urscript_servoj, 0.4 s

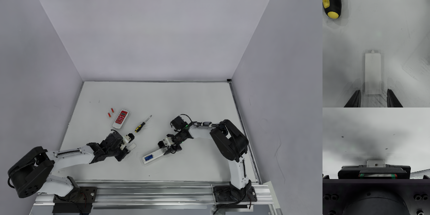R joints 40 121 67 -20 -48 -69, 226 -46 17, -34 69 -64, -90 -44 0, 35. L joints -45 85 33 -7 1 1, 227 171 29, 35 -38 -85, -72 -69 1, 35. Camera -116 -25 964, 56 -1 -83, -1 -100 0
servoj([0.6945, 2.1055, 1.1733, -0.3565, -0.8451, -1.2091]) # right
rq_move(160) # right
servoj([-0.7865, 1.4829, 0.5770, -0.1146, 0.0175, 0.0140]) # left
rq_move(161) # left

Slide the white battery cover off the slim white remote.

servoj([0.7077, 2.1077, 1.1706, -0.3520, -0.8235, -1.2013]) # right
rq_move(255) # right
servoj([-0.7897, 1.3967, 0.6364, -0.2925, 0.0063, -0.0029]) # left
rq_move(160) # left
